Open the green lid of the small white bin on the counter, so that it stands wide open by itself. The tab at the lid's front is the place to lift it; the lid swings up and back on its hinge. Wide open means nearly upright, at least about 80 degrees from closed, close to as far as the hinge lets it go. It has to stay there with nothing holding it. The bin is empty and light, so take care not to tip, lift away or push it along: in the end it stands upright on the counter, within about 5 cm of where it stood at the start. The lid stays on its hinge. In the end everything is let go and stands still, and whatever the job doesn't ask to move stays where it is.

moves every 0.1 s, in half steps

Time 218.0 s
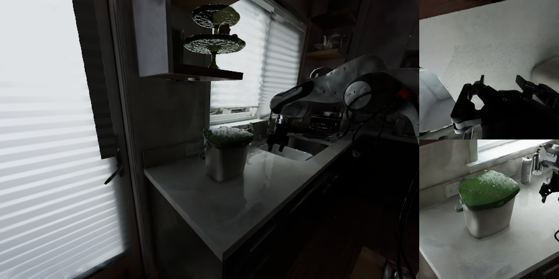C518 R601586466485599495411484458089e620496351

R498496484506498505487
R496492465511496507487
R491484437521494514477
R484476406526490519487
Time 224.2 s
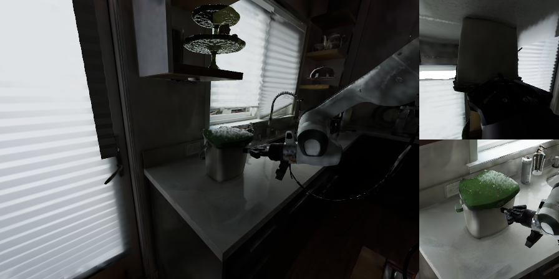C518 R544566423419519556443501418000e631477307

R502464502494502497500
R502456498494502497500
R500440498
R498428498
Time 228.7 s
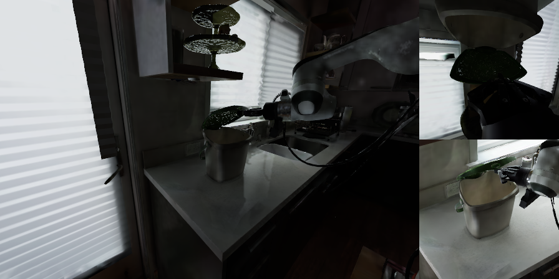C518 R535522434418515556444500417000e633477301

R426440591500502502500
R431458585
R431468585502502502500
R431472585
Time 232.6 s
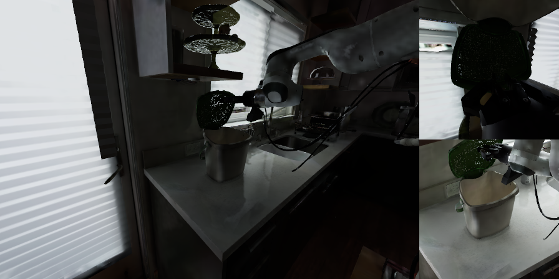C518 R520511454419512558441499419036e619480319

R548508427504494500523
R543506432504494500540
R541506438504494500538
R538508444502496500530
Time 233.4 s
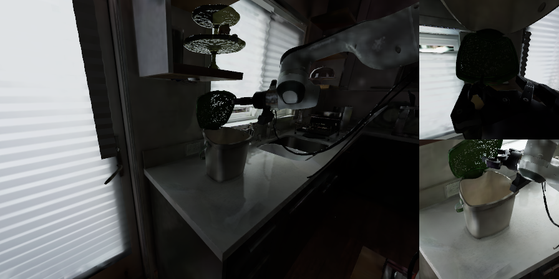C518 R528512443419512558441499419088e627478308

R522504464504494500500
R524504464504494500500
R524504464
R521502470
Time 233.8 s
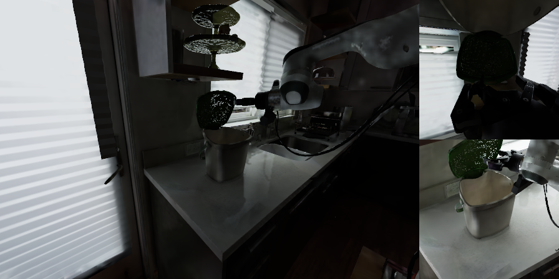C518 R529512441419512558442499419088e628477307

R517500474
R514500477
R512502481
R512502481
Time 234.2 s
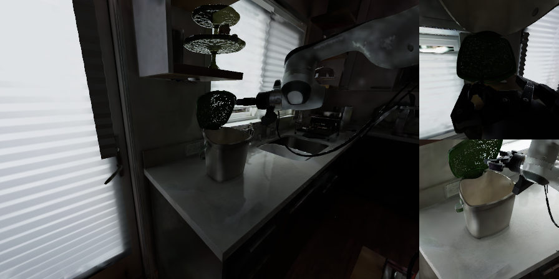C518 R530512440419512558442499419088e629477305

R512502483
R512500485
R509500489
R505498492
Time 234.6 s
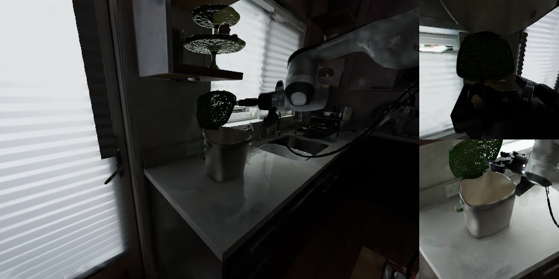C518 R532512438418511556443500418088e631477304

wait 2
R496502502
R496504504
R496504504
R496502504
R496502504
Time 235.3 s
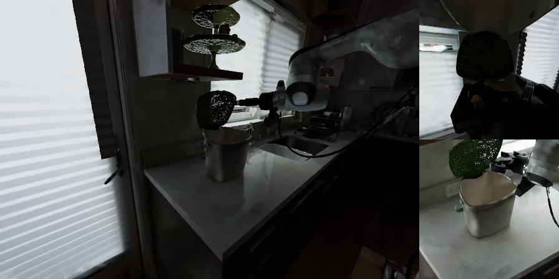C518 R532512438418510556444501417088e631477303

R496502504
R496502504
R496502504
R496502504
R498500504
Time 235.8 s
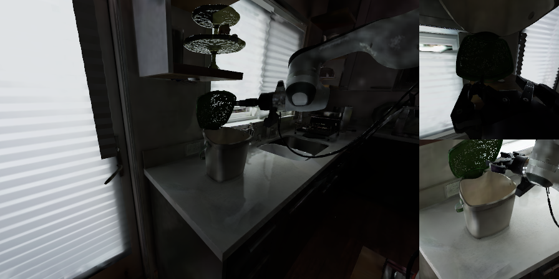C518 R532512438418511556444501417088e631477303

R498498504
R500498504
R500496504
R500496504
R500498504
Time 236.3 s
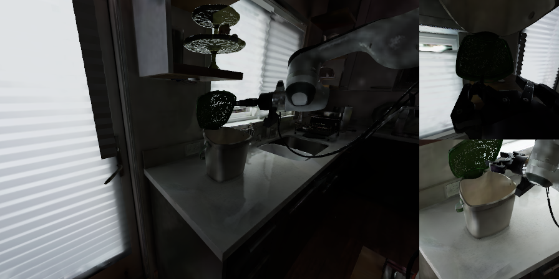C518 R532512438418511556444501417088e631477304

hold
hold
hold
hold
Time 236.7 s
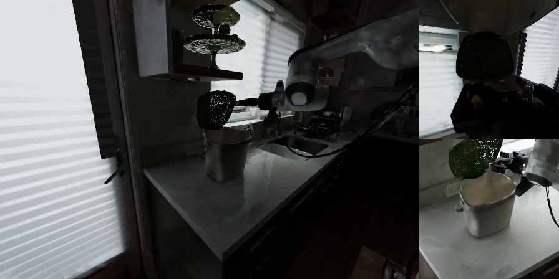C518 R531512438418511556444501417088e631477304

hold
hold
hold
hold
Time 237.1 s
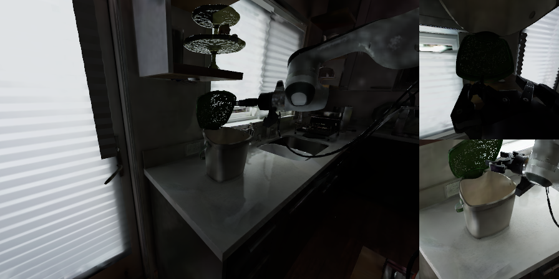C518 R531512438418511556444500417088e631477304

hold
hold
hold
hold
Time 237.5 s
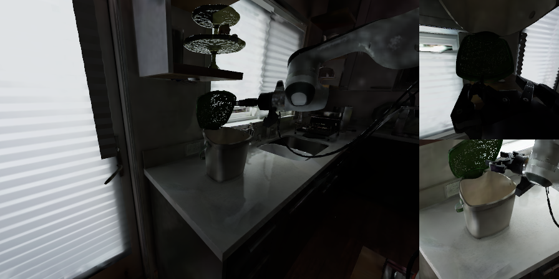C518 R531512438418511556444500417088e631477304

done
